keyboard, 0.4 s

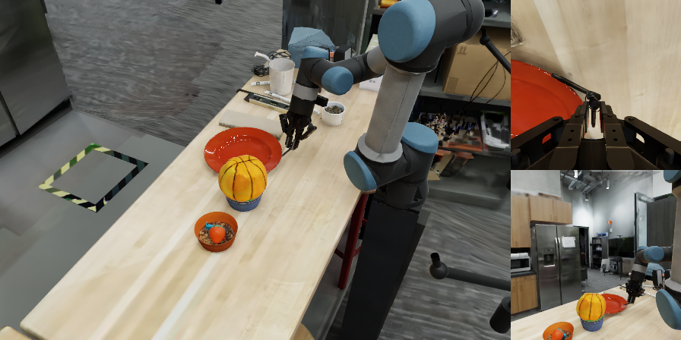R 115 970 1162, -21 93 -31, 78 -3 -62, 14. Camera 1051, 0 68 73, 100 0 0

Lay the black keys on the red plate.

> a104 f4 w11 x14
